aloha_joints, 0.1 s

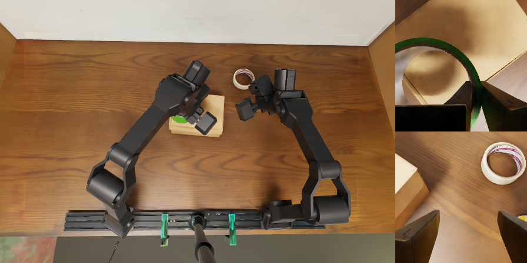R joints 2 91 67 -31 -13 -22, 404 -195 150, 54 25 -80, 46 -89 4, 50. L joints -33 105 98 -67 3 8, 334 23 177, 20 -18 -96, -67 -75 0, 6. Camera 23 38 895, 33 -5 -94, -2 -100 4
[-0.577, 1.840, 1.703, -1.168, 0.045, 0.147, 0.07, 0.042, 1.591, 1.165, -0.548, -0.227, -0.383, 0.59]

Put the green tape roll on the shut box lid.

[-0.657, 1.997, 1.892, -1.199, 0.045, 0.147, 0.00, 0.025, 1.584, 1.144, -0.517, -0.254, -0.422, 0.58]
